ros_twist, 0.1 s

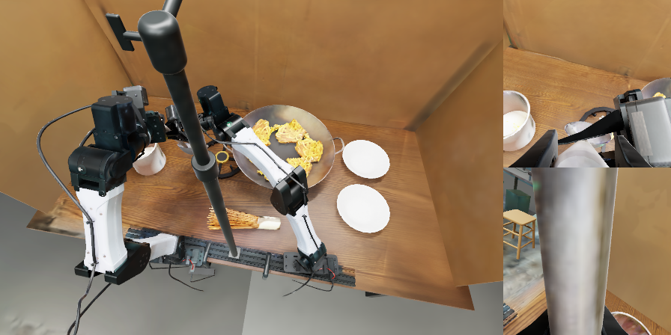R 280 256 413, -29 95 -11, 90 31 31, 17. L 256 240 509, 89 8 -46, 15 -98 12, 33. Camera -164 -45 984, 51 3 -86, 6 -100 0

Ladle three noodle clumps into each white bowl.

right_twist: {linear: {x: 0.023, y: 0.001, z: -0.004}, angular: {x: 0.01, y: -0.02, z: -0.01}}
right_gripper: {position: 0.000}
left_twist: {linear: {x: -0.037, y: -0.005, z: 0.001}, angular: {x: 0.00, y: 0.00, z: 0.00}}
left_gripper: {position: 0.033}
